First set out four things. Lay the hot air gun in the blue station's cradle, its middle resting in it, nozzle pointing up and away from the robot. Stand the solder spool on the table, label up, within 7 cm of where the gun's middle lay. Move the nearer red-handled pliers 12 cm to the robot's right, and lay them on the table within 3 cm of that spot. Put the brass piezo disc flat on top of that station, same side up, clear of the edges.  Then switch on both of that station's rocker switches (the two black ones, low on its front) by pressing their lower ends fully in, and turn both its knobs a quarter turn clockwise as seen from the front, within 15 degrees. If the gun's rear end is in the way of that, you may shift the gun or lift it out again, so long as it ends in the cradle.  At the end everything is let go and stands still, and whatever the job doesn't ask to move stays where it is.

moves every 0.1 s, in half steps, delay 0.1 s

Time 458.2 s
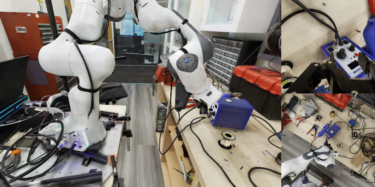C526 R584592392552576540517445582050e472473420

R497496505
R498498506
R498498506
R498498506
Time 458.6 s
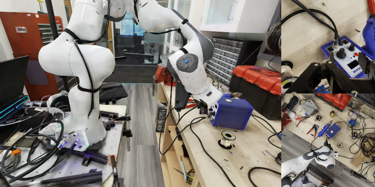C526 R584592392552575541518444581050e472473420

R498498503
hold
hold
hold
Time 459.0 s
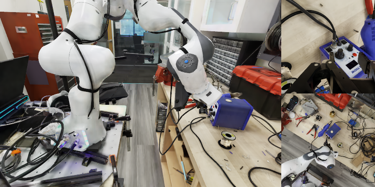C526 R584591393552575542518443580050e472472419

hold
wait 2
R501508503489496495500
R500516507479494492500
R498528518465490488500
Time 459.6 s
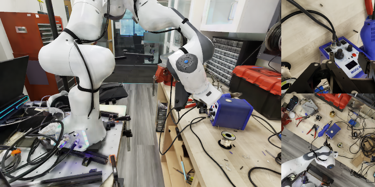C526 R584591394553575541515445582050e471472420

R497540524453488485500
R497548527442486483500
R498552525437486479500
R505552522436484478500
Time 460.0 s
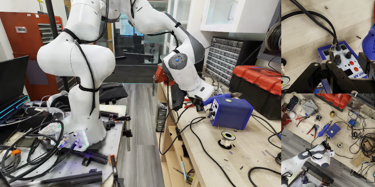C526 R582595399556577531506459591050e466476425

R510550518434484477500
R519552512437486479500
R525554506442488480500
R536562499457492485500
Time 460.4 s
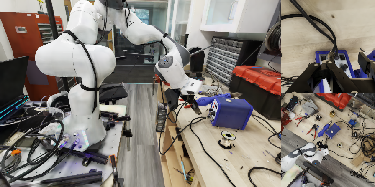C526 R580603404562578513495488599050e457491438

R544568490471496489500
R554560482482498491500
R560552476489502495500
R557538477493502496500
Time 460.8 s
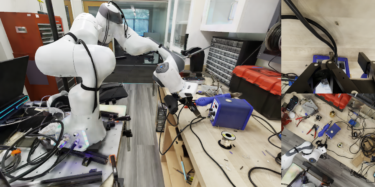C526 R583610405564576507492498600050e455503444

R552528481
R545520485
R537518490
R529518492
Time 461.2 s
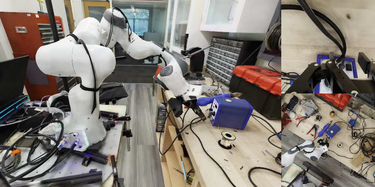C526 R589612403566575505493500600050e459508445

R523518493
R517518492
R514520492
R511520493
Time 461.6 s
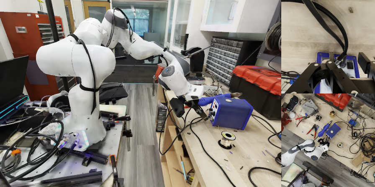C526 R591611403566575505493500600050e461509445

R511520493
R511520493
R509518494
R508512495
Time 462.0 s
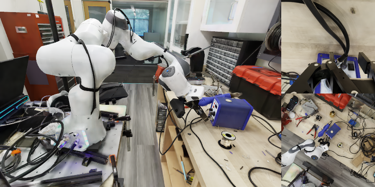C526 R592613403566575504493501600050e461510445

R506506499
hold
hold
R498498503
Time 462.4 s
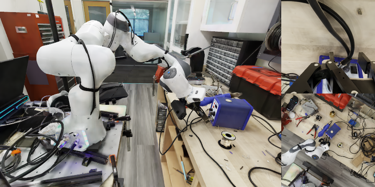C526 R593614402566575504492501600050e463512445

R496498502
R496498502
R496498502
R496498502
R496498502
R496498502
R496498502
R496498502
R496498500
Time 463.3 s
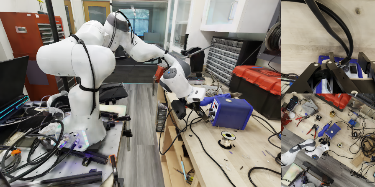C526 R593614402566575504493501600050e462512446

R497498498
R497498498
R497498498
hold
hold
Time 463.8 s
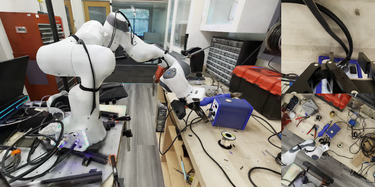C526 R592614402566575504493501600050e462512446

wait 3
R507496500
R512496500
R514496500
R517498499
R517500499
R514502500
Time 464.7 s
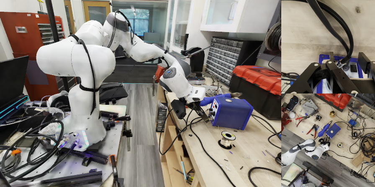C526 R593613402566575504493501600050e462512446

R514504500
R514504500
R514504500
R513504499
R511504497
R507504497
R503506499
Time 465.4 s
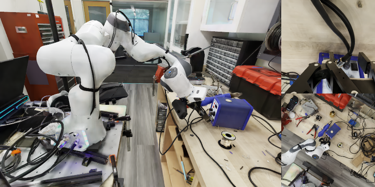C526 R594613402566575505493500600050e463512445

R499506502
R496506502
R494504501
R496502500
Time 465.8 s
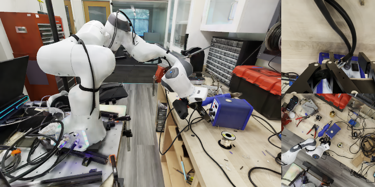C526 R595614402566575505492500600050e464512445

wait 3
R502498497
R508498495
R510498495
R516500493
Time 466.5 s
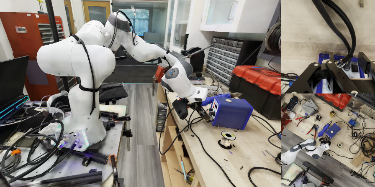C526 R595614402565576505492500600050e464512445

R520500494
R522500495
R519500496
R515500498
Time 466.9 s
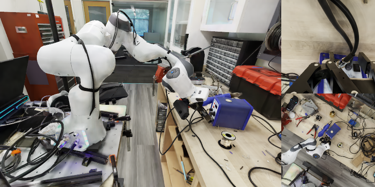C526 R596614401565576505493500600050e465512445

R514500497
R514500497
R513500499
R511500497
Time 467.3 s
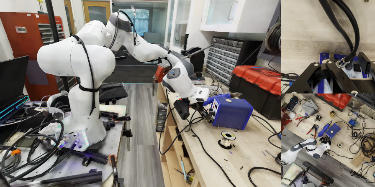C526 R596614401565576505493500600050e466512445

R511500497
R511500497
R496498500
R482498503498496499500
R471498505498496499512
R458498507498496499512
R464506494498496499535
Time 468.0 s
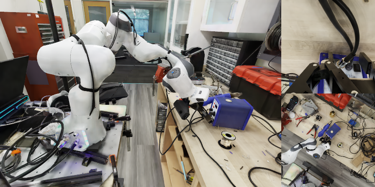C526 R596614401565576505493500600057e466512445

R475512480498498499527
R486510477499498497526
R493508481499498497518
R506504487499496497509
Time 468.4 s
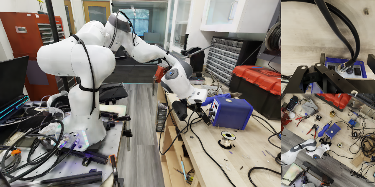C526 R593615400565576504493500600083e465512445

R515502491
R522500491
R529500492
R528500494
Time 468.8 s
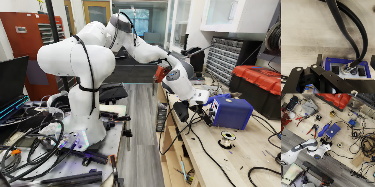C526 R595616398565576505493500600088e466513445

R525500494
R514500497
R506500499
hold
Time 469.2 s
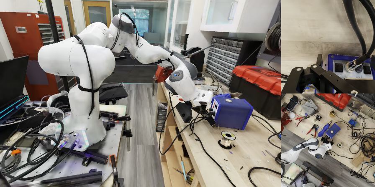C526 R599616398565576505493499600088e469514444

hold
hold
hold
hold
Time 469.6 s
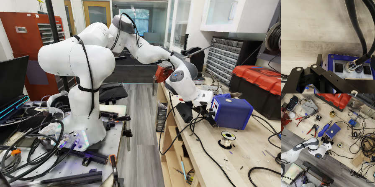C526 R599616398565576505492500600088e470514444

hold
hold
R497496501
R497496501
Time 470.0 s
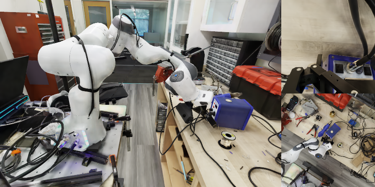C526 R599616397565576505491501600088e470515444

R497498501
hold
hold
hold
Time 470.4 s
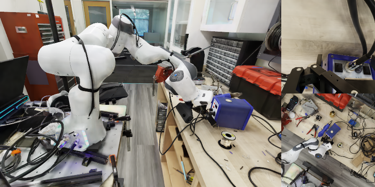C526 R599616398565576505491501600088e469515444

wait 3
R505500503
R510500504500504500500
R512500503
R516500501
R516500501
R515502498
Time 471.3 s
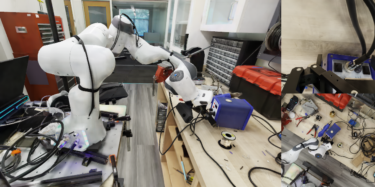C526 R599616398565576505491501600088e469515445

R514502497
R512502496
R512502496
R512502496
R510502495
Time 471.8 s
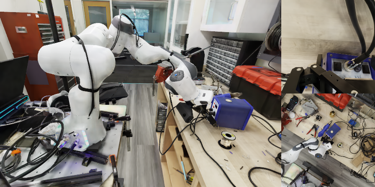C526 R600616398565575506491500600088e469515444

R509502494
R503504495
R499504497
R497504501
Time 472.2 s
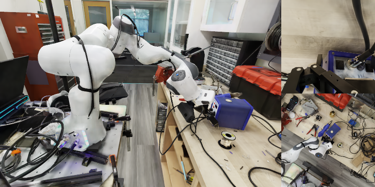C526 R601615397566575504492501600088e470516444

R496504502
R496504502
hold
hold
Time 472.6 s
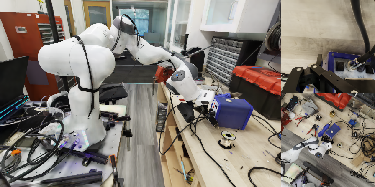C526 R601616398565576504493501600088e471516444

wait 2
R503498499
R508496498
R511496497
R515498498
R517498496
R518498497
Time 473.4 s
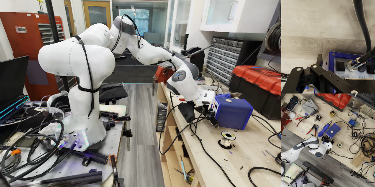C526 R602616397565576504493501600088e471516444

R515500498
R514498497
R513498499
R511498497
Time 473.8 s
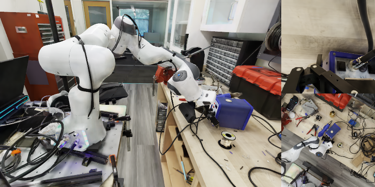C526 R603616397565576504493501600088e472516444

R510498499
R510498499
R510498499
R510498499
R492494502
R474490507
R445472513
R417452519
R399428526
R388410531
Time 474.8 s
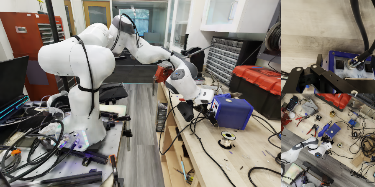C526 R599614398565576502493503600088e468514444

R405422530516512505500
R426444527527524510500
R449466525536532513500
R466478524542536517500
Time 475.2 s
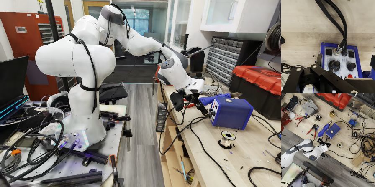C526 R589603402566575501500498600088e457503444

R477486526538532515460
R484492530534528514460
R495500537524518510460
R505506541516510508460
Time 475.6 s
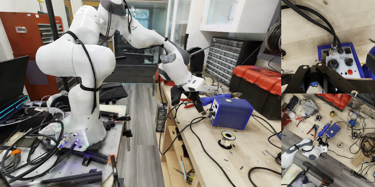C526 R588601405562578503517483597071e460493439

R514510535510504506460
R518512523505502503469
R521514511502500504478
R524514503502500504487
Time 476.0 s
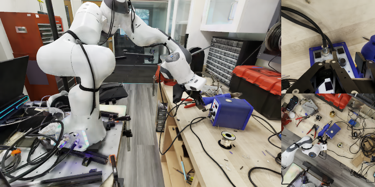C526 R592601409561579505520479596035e464490437

R523514498
R522514495
R518514497
R513516499
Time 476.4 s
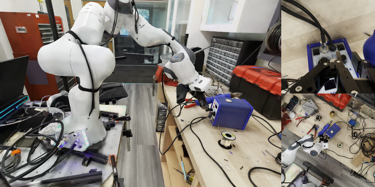C526 R597601408561579505521478595026e468491436

R506518502
R502518504
R497518505
R494516506
